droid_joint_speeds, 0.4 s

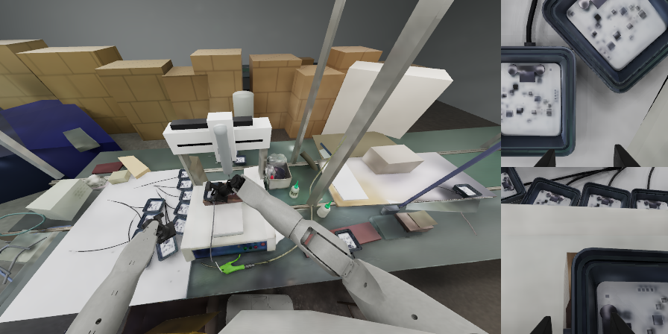R joints -36 -1 54 62 6 -18 52, 573 279 276, 0 76 -64, 99 8 9, 33. L joints -17 36 5 -95 91 51 -55, 414 505 159, 20 13 -97, 54 -84 1, 33. Torso joints -54. Base. Camera 157 60 965, 69 1 -73, 0 -100 -1

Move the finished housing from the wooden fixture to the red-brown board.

[-0.03, 0.01, 0.13, -0.06, -0.09, 0.04, -0.07, 0.63, 0.00, 0.00, 0.00, 0.00, 0.00, 0.00, 0.00, 0.64, 0.000, 0.000, 0.000, 0.000]
